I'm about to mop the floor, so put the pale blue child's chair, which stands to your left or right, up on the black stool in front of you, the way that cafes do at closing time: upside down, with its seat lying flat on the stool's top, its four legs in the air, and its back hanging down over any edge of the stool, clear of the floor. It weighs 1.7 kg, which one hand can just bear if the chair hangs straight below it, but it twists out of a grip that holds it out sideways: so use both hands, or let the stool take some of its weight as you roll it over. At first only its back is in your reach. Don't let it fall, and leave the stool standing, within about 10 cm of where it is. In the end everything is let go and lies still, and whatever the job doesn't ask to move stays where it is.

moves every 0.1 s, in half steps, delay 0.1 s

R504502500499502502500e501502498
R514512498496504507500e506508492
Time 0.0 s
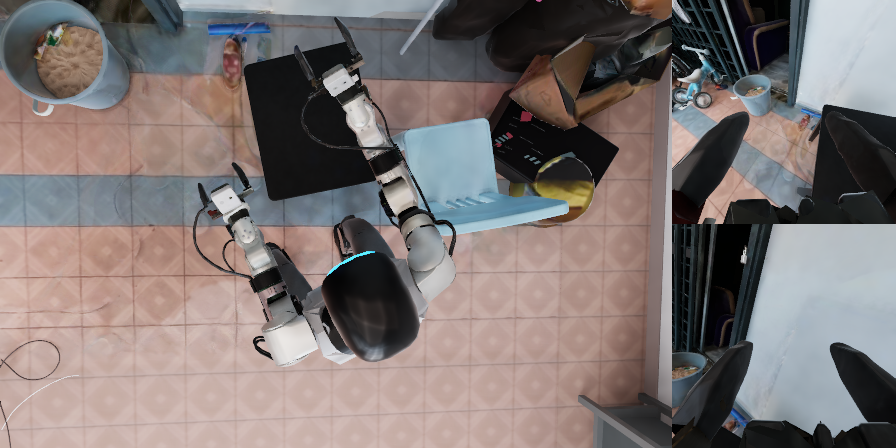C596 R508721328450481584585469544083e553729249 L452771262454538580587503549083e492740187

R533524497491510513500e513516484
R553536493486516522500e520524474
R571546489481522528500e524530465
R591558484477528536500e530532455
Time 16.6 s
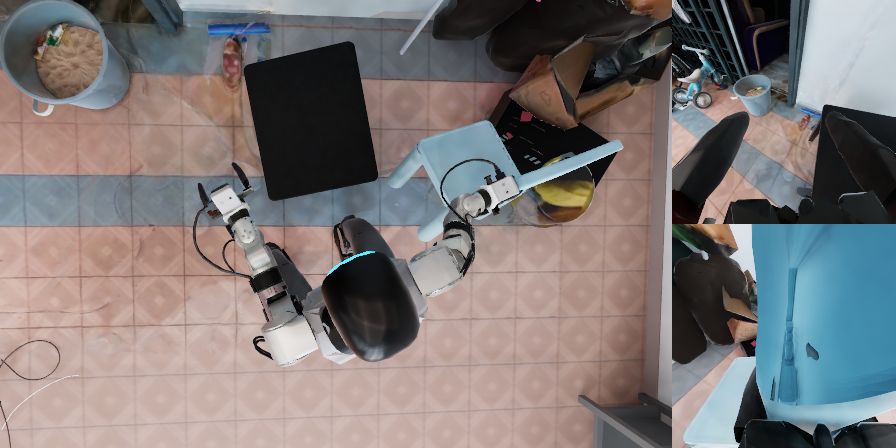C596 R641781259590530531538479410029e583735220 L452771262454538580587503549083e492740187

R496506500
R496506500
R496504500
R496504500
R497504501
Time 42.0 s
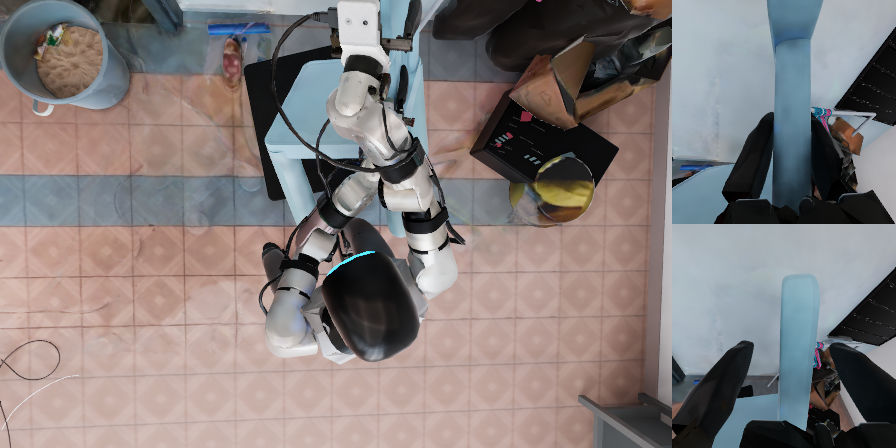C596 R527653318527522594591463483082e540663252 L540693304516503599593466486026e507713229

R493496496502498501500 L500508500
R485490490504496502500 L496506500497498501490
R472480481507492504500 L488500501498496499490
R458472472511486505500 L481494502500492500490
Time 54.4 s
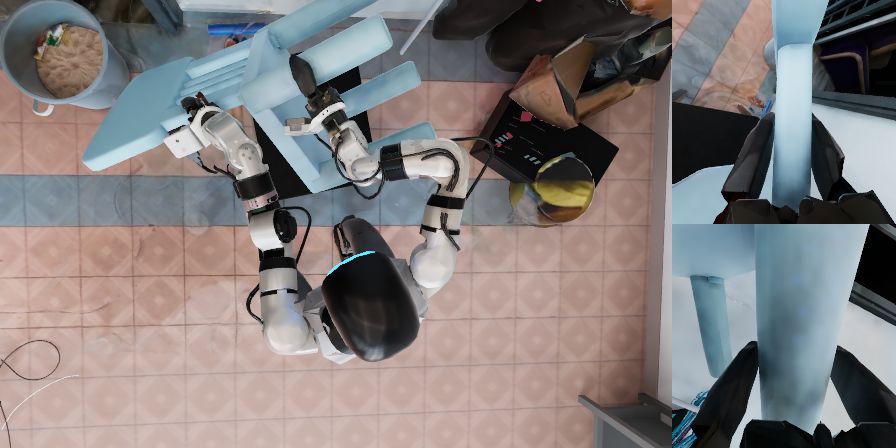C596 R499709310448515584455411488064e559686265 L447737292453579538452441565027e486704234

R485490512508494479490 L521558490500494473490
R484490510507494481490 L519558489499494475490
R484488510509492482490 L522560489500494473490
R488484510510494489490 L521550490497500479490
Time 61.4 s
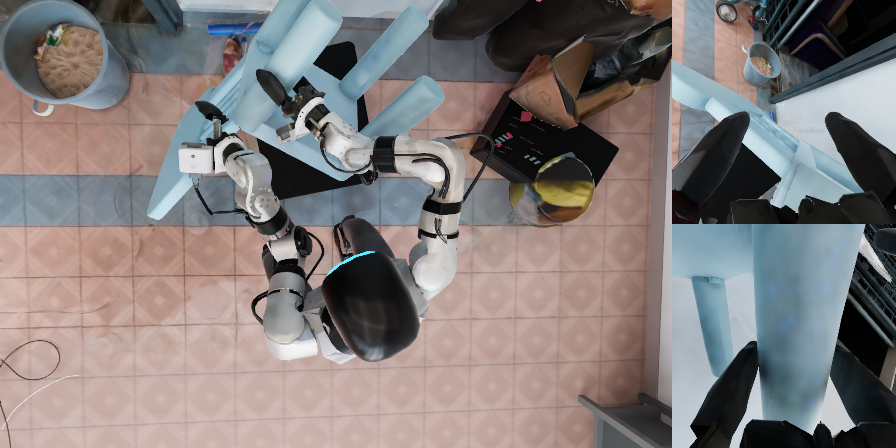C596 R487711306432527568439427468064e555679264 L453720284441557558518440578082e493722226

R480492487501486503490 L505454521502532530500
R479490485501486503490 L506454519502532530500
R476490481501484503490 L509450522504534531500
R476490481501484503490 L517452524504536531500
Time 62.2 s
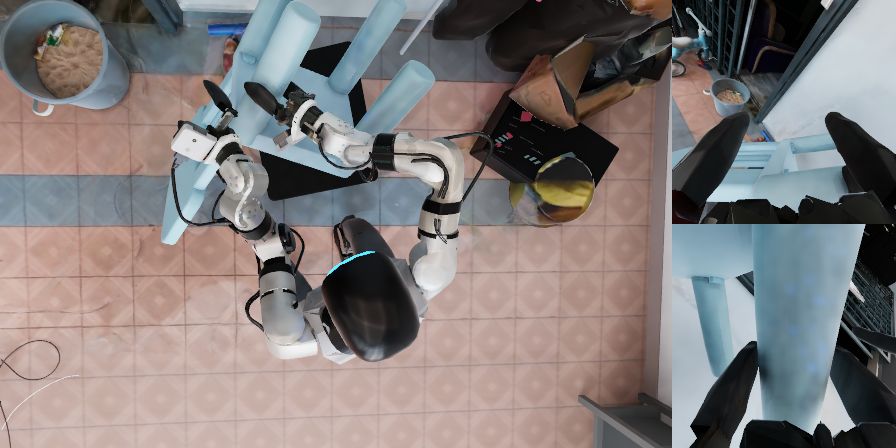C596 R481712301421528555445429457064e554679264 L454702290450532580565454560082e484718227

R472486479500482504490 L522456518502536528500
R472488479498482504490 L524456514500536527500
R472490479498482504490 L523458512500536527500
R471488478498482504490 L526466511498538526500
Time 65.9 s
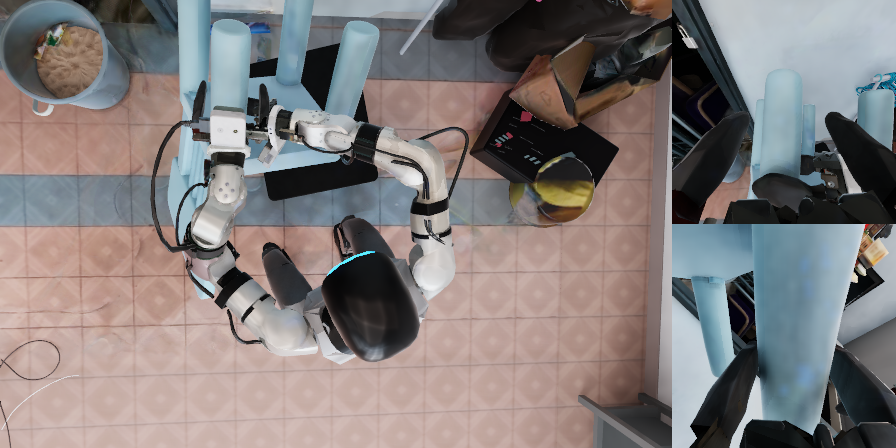C596 R464709287405526517469428438064e546680263 L473684292503525597599510495082e461698222

L492508507471496503500
L490516511462496505500
L489528521457496505500e514424512
L489538530455496504500e520422510
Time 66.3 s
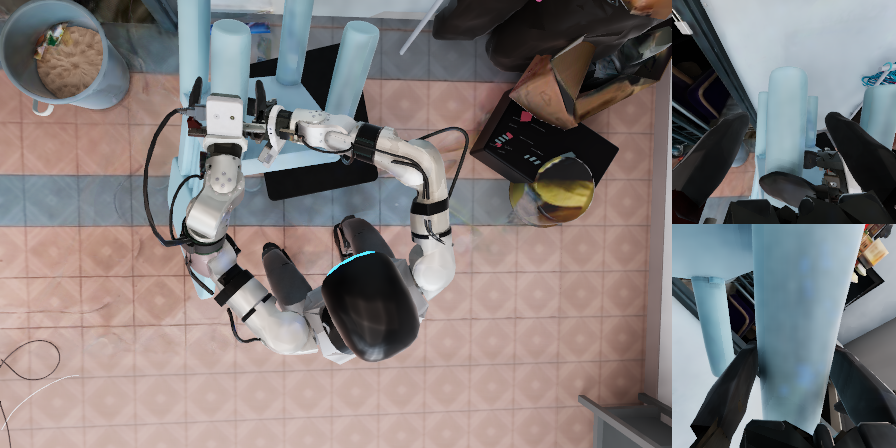C596 R464709287405526517469428438064e546680263 L472684294501542591599511494082e463690225

L485542539470494502500
L487542543483494503500
L489532530494496504500
L495516527
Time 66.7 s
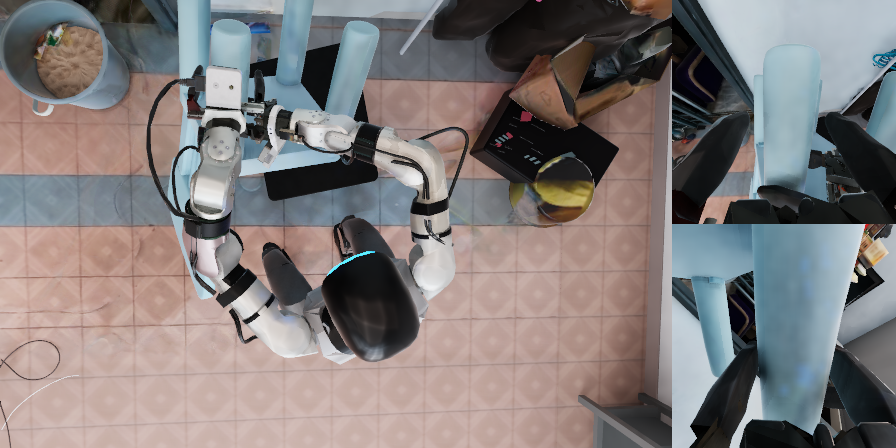C596 R464709287405526517469428438064e546680263 L470691300499555584599510495082e466682226

L498510526
L500510527
L497508523503500504500
L497504519
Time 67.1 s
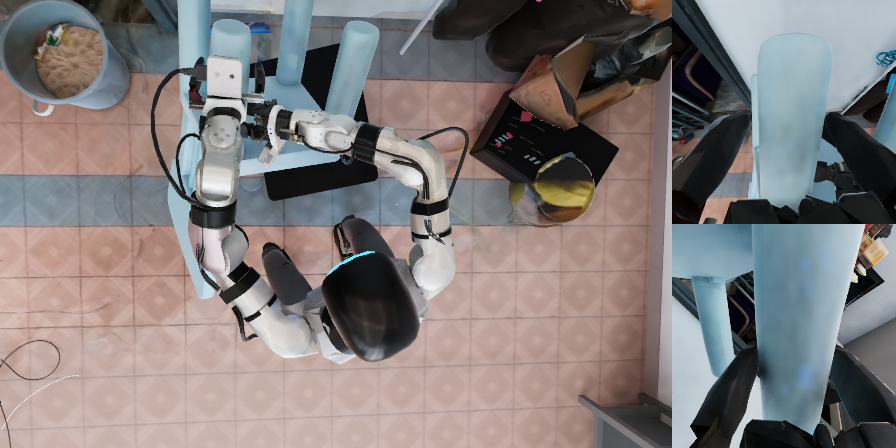C596 R464709287405526517469428438064e546680263 L470694304500555584599509494082e469682228

L498502517
L498502517
L496502516
L497502514503498504500
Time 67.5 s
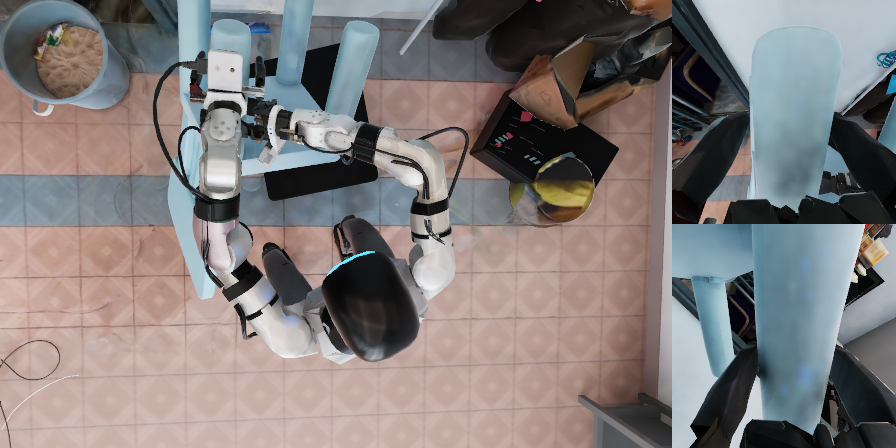C596 R464709287405526517469428438064e546680263 L470695307500554584599509494082e470682229

L495498509503498504460
L495496504503498504460
L495496502502498505460
L495496502502498505460
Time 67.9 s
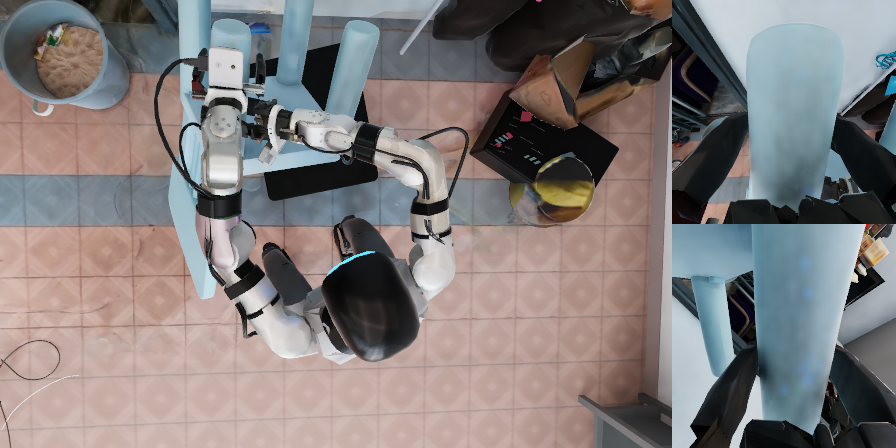C596 R464709288405526517469428438064e546680263 L471696308501554584599508494080e471682230

L495496502502498505460
L495496502502498505490
L495496502502498505490
L495496502502498505490
L493498501
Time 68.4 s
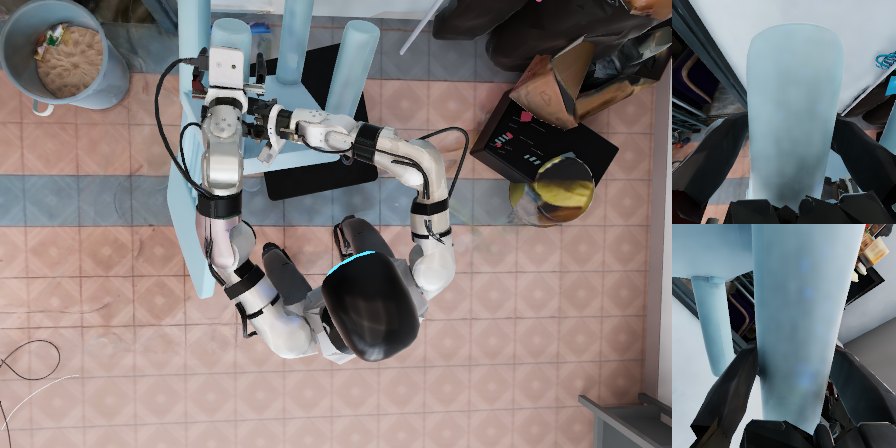C596 R464709288405525518469428438064e546680263 L471695308501553585599509493080e471682230

L494498499
L494500499
L494500499
L494500499
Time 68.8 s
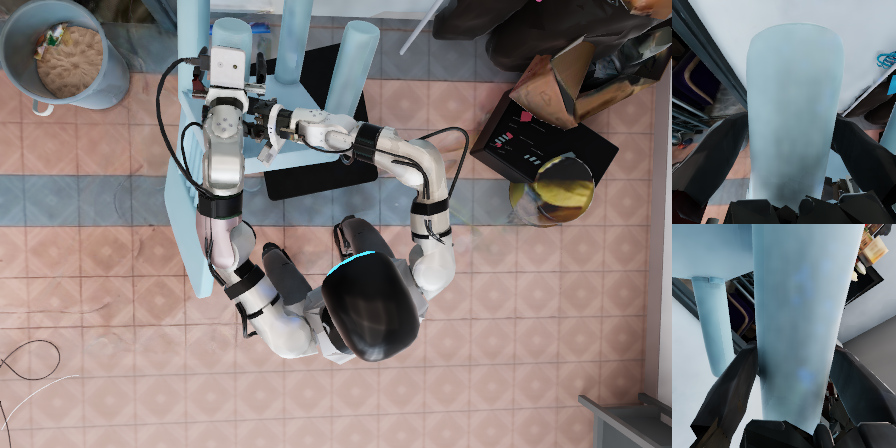C596 R464709288405525517470428438064e546680263 L471695308500553585599511493080e471682230

L494500499
L494500499
L494500499
L496500500
L496500500
L496500500
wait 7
R500498500503500499490 L496492498503498499490
R499496497505500498490 L496488494507498499490
R499494493513500497490 L497478487513500497490
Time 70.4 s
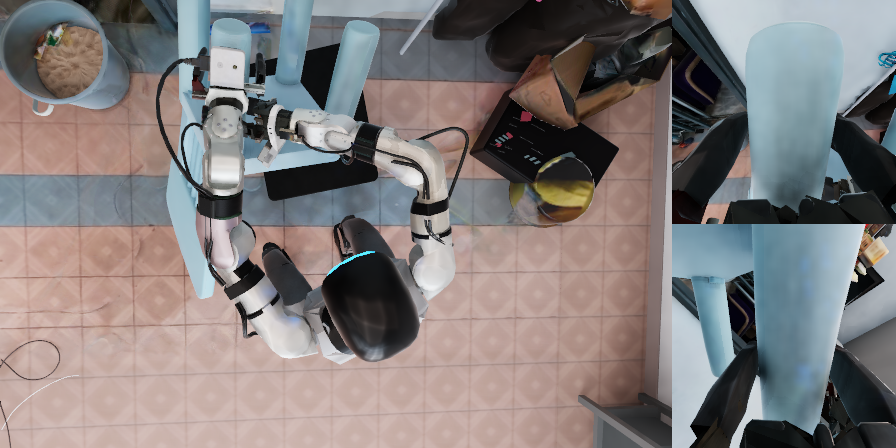C596 R464709287405526517469428438064e546680263 L471695308499552585599511494079e470682229

R502494492517502497490 L499470484515500497490
R502490492521502497490 L499460479518500496490
R504490493520500497490 L501458480521502495490
R502494492518500496490 L503460481519502494490
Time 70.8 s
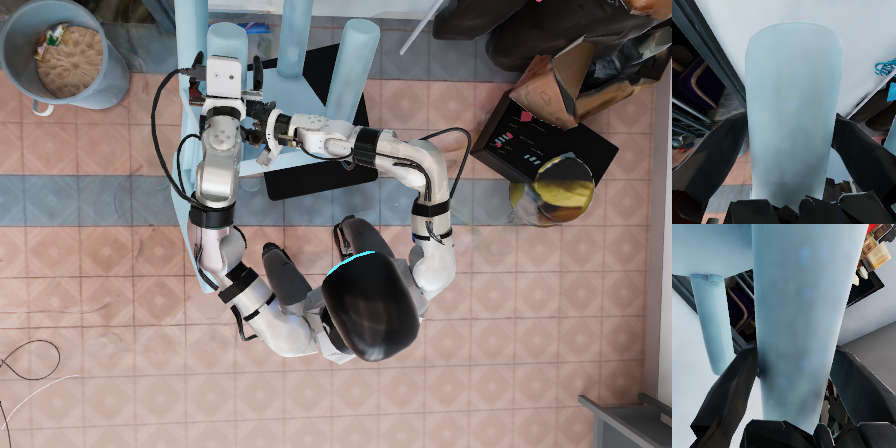C596 R463706286405525520468435431064e546678263 L470691305499545589599511496079e466685227

R504500497513500497490 L505470489513502496490
R505502498511500496490 L505472491512502495490
R505504498509500496490 L505474491512504495490
R504504497512500495490 L505470489512504495490
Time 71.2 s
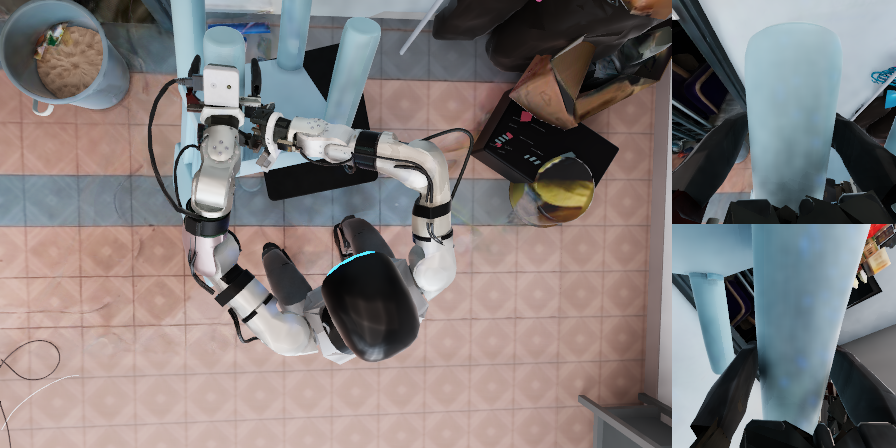C596 R464705285406525522468439428064e546676262 L469688303499540592599510496079e464687225

R503504499511500496490 L505470491513502496490
R504506500509500496490 L505474494511502496490
R504508500507502495490 L505474494512504495490
R504506500509502496490 L506470492512504495490
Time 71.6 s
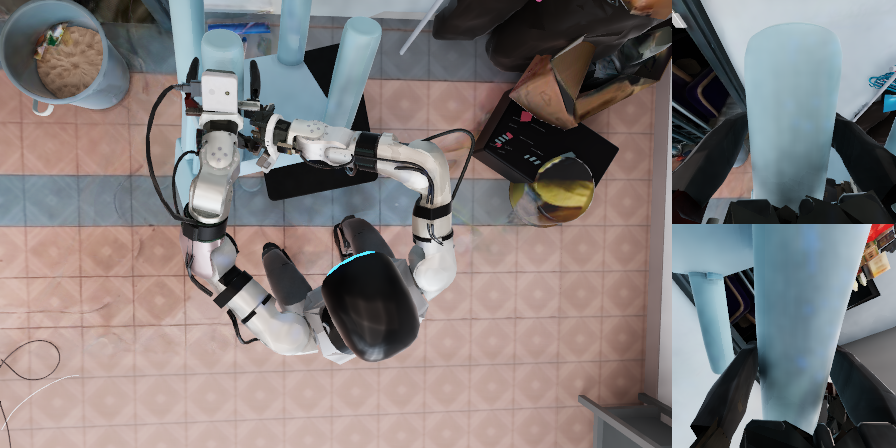C596 R463704284406524522468442425064e547676262 L469686302499537593599510497079e462688224

R504508500509502496490 L505474494510504494490
R504510502506500496490 L506478496507502495490
R505512503 L505480498506504496490
R504514502 L505482498506504496490
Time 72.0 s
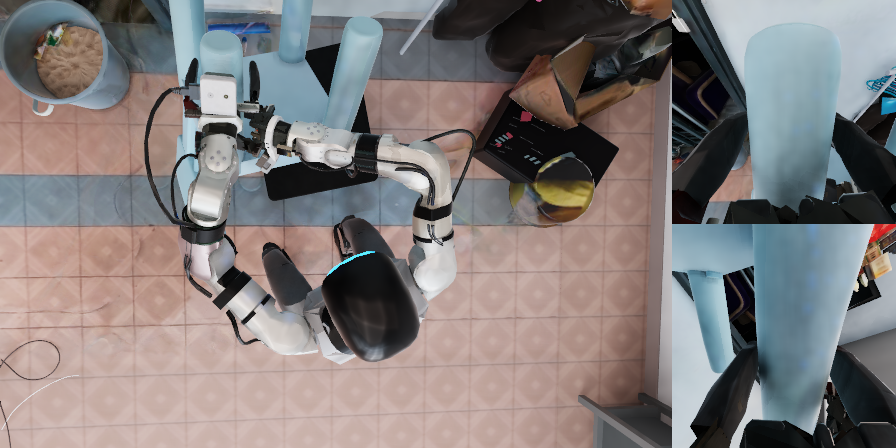C596 R463703284406523523467444424064e547675262 L469685301499535594600509497079e462689224

R504514505 L507482499506504496490
R504514505 L507482499506504496490
R504514505 L507482499506504496490
R504512505 L507484499506504496490
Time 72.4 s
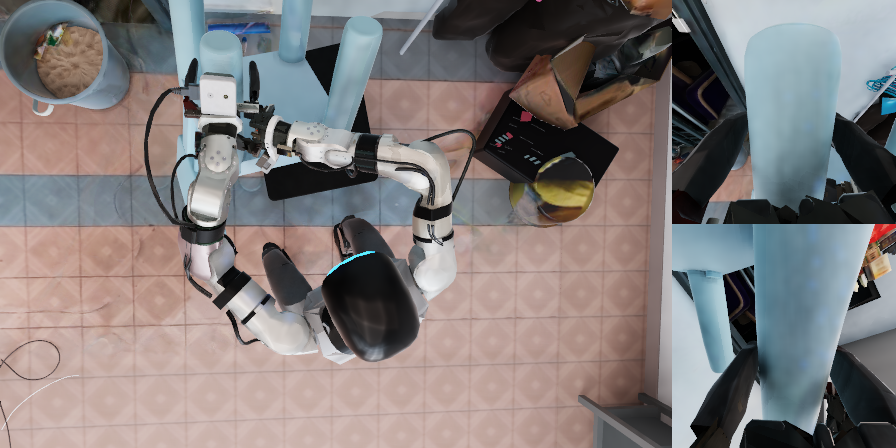C596 R463703284406523523467445423064e547675262 L469685301500535594600509497079e462689224

R504512502 L507484499505504496490
R504512502 L507486499
R504510502 L507486499
R504510502 L507488499
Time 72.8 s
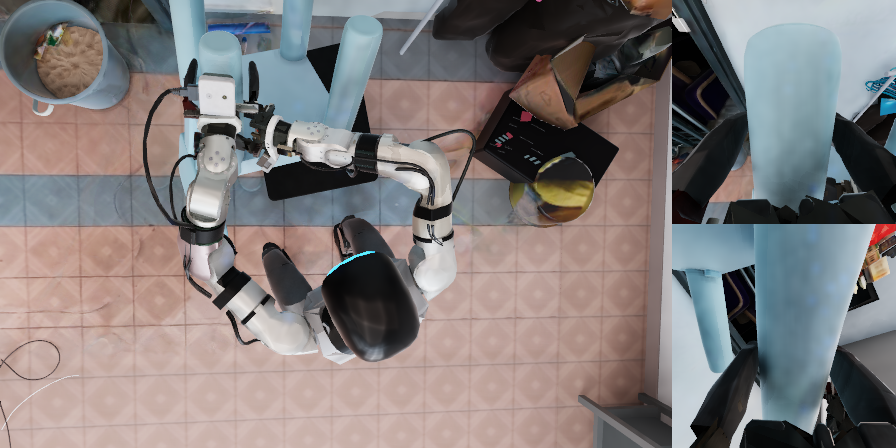C596 R463703284406523523468446422064e547675262 L469685301500535594600508497079e462689224

R503510504 L506488501
R503510504 L506488501
R503508504 L506488501
R503508504 L506488501
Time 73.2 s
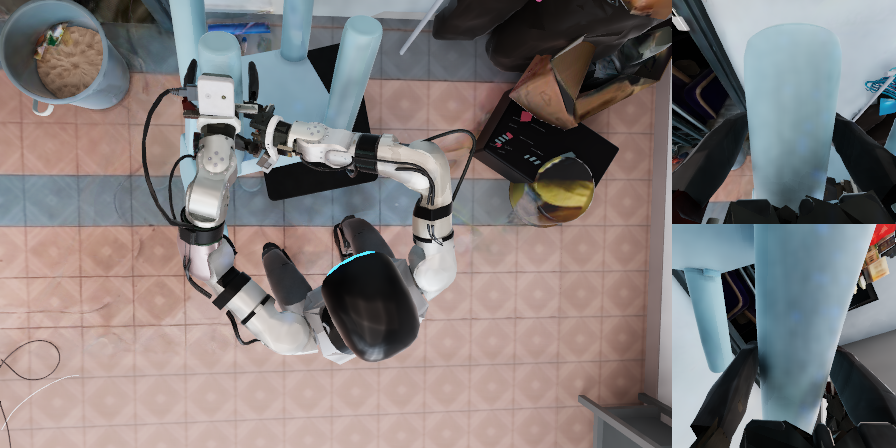C596 R463703284405523523468446422064e547675262 L469685301500535594600508497079e462689223

R503508504 L504490500
R503508504 L504490500
R503508504 L504490500
R503508504 L504490500
R503506504 L504492502
R502506501 L504492502
R502508501 L504494500
R502506501 L504494500
R502506501 L504494500
R502506501 L504494502
R502506501 L502494501
R502506501 L502494501
R502506501 L504494500
R502504501 L503496499
R502504501 L502496501
R500504500 L502496501
R500504500 L502496501
R500504500 L502496501
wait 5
R500504500498500499519
R500504500498500499519
R500504500499500497516
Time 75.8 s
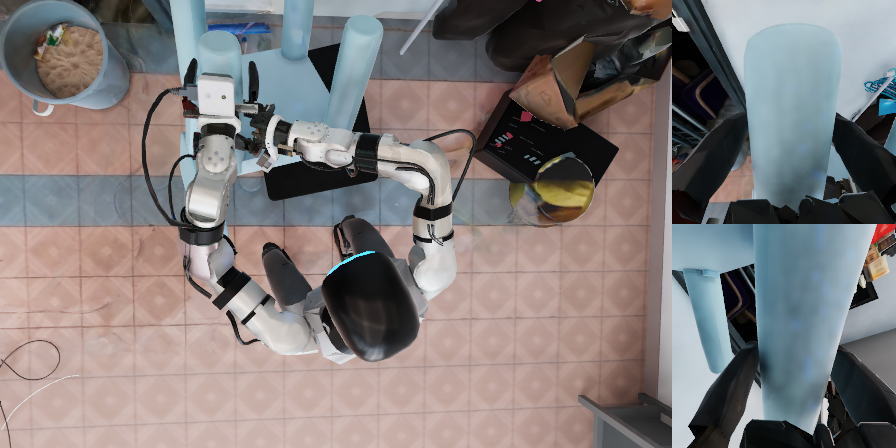C596 R464703286406523525466445423080e547675262 L470684301502534594600508495079e462689224

R495500488 L496504500
R494500486 L491508500
R495498488 L491510500498494504490
R496498491 L494510499
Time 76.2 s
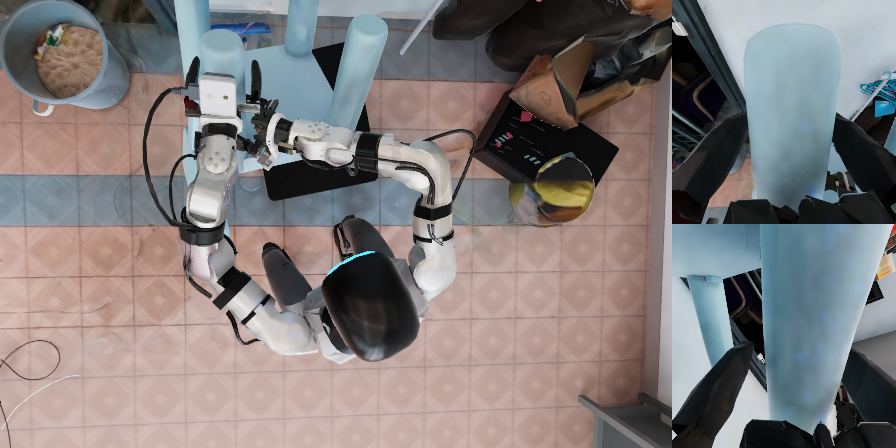C596 R464704285406524525466446423082e547675262 L470683301501533594600508496079e462688224

R507496490499498502500 L496510498
R517494488496498503500 L498508499
R537490485493498505500 L500506500
R551488483490500506500
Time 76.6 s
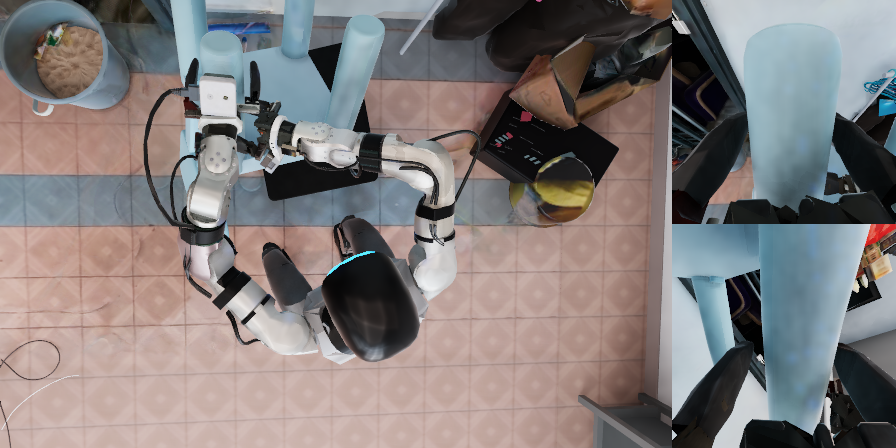C596 R467703284406524524467443425082e551674262 L469685301500534594600508496079e462689224

R563490478487498507500 L502502501
R571492475486498506500 L502504501
R556496477488498505500 L501504503
R557502480487500504500 L503508504
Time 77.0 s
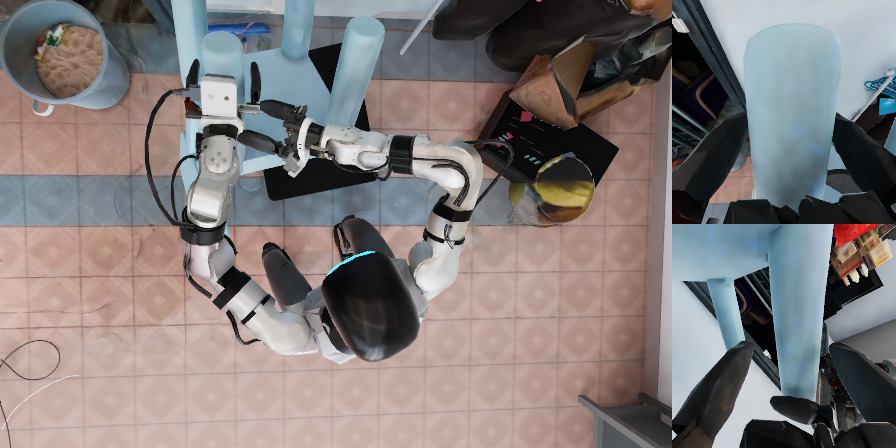C596 R480700283405521524468436430082e563673261 L470686301501535594600509496079e462690224

R565506486485502503500 L503512504501502498490
R573506492482504504500 L504512505
R571512489479502505500 L507518504
R571516493478504507500 L509522505
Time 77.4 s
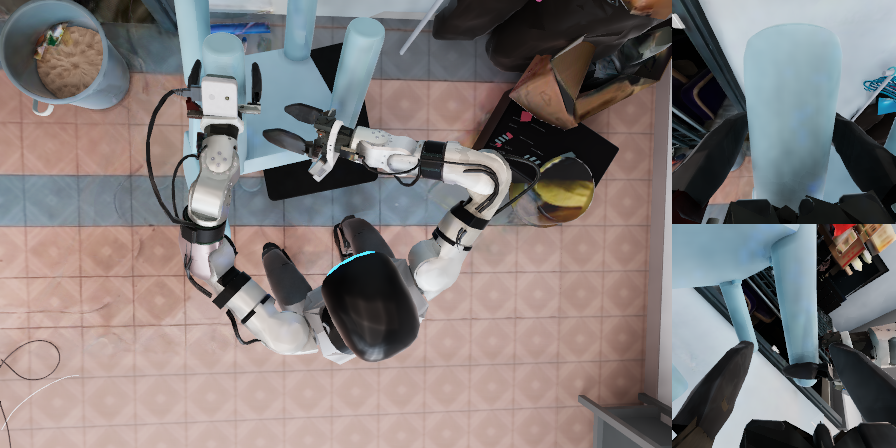C596 R493700282406520526468428438082e576674258 L470688301502535594600507495079e462692223

R570518495478506507500 L511526505
R570522500477508506500 L512530508
R571526502474510507500 L513534509502502501490
R565526504475510505500 L512532508
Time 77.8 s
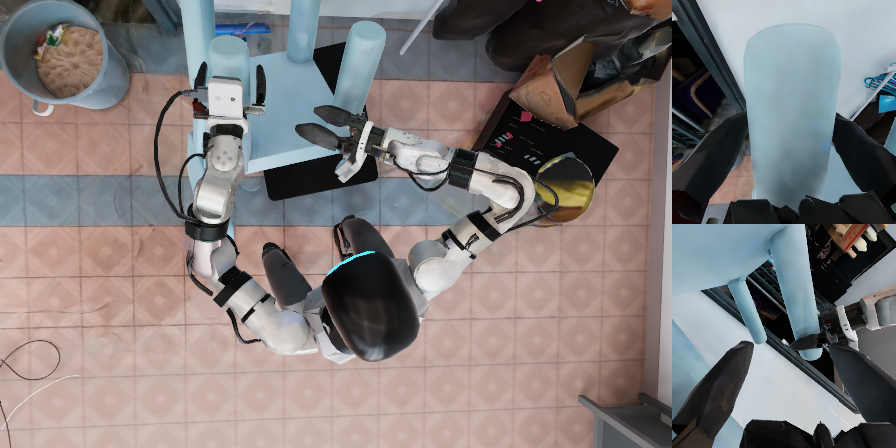C596 R506701285407517532468420450082e586677251 L472694302502535594600507495079e462696223

R566528507474510507500 L516536508
R567528509473512509500 L518542509504504502490
R563528512476512508500 L518540509504504502490
R563528514478512509500 L521544511504506502490
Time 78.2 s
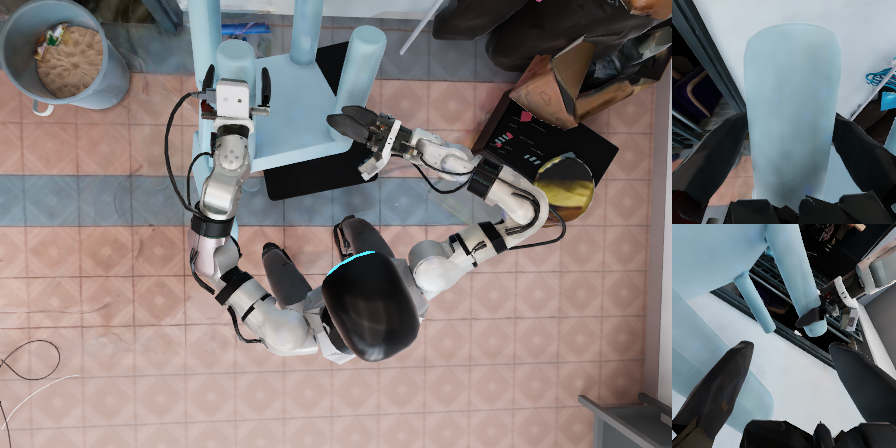C596 R519704287409516538469412464082e594680244 L473702303503535594600507494079e462701223

R566530516475514510500 L523548512504504502490
R563530517475514510500 L523544512504504500490
R563528517475516510500 L524548510504504500490
R567530518475516510500 L525554513504506500490
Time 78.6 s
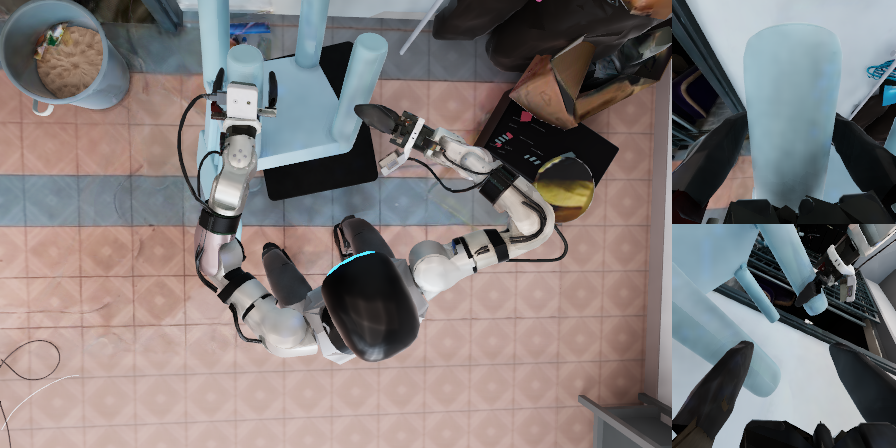C596 R530708291412516544472407477082e597682239 L476712305504535594599508493079e464706222

R565528517478516509500 L522552514504504500490
R563530517478516509500 L524554514504504502490
R560528515480516508500 L525554513
R554524514480514508500 L523550512504504500490
